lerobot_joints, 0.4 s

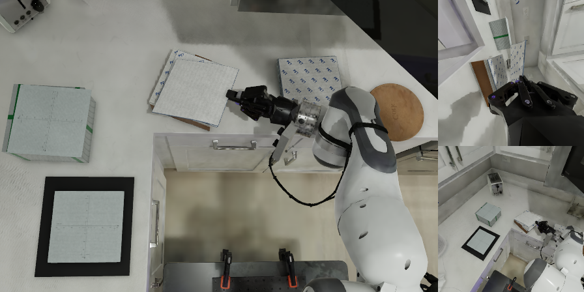R joints -22 17 9 -119 88 101 -36, 631 100 155, 34 94 -10, 20 3 98, 2. Camera 299 193 990, 23 -7 -97, -2 -100 6
{"j1.pos": -22.5, "j2.pos": 17.4, "j3.pos": 8.9, "j4.pos": -118.9, "j5.pos": 88.2, "j6.pos": 101.1, "j7.pos": -36.2, "grip.pos": 2}

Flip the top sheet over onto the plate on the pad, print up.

{"j1.pos": -21.2, "j2.pos": 3.9, "j3.pos": 12.3, "j4.pos": -130.4, "j5.pos": 89.0, "j6.pos": 98.7, "j7.pos": 8.0, "grip.pos": 0}
